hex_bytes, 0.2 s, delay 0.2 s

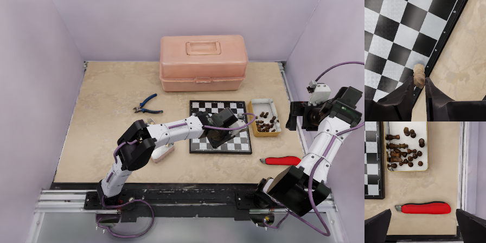R 444 730 397, 0 82 57, 100 0 0, 89. L 154 881 387, 43 88 19, 40 0 -92, 15. Camera 956, 0 87 49, 100 0 0

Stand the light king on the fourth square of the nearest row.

8008008008008008000008067FF7FE800800800FFF
